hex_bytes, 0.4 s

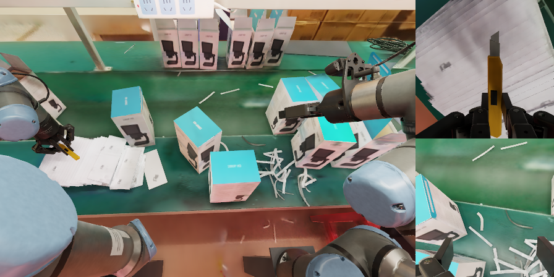R 250 393 337, -36 80 49, 93 24 29, 87. L -512 599 324, -3 100 -7, 54 8 84, 17. Camera 755, 2 84 54, 100 -2 0

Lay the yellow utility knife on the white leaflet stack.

80080080080080080000580C82299D800800800FFF
